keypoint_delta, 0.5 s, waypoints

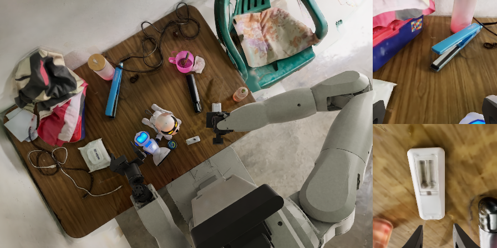R 134 1221 130, 1 98 21, -100 1 3, 27. L -266 1147 -10, -47 41 78, 85 -3 52, 90. Camera 1314, 0 100 8, 100 0 0

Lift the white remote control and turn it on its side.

R514532484500503491491502485 L500500500504500502496500498
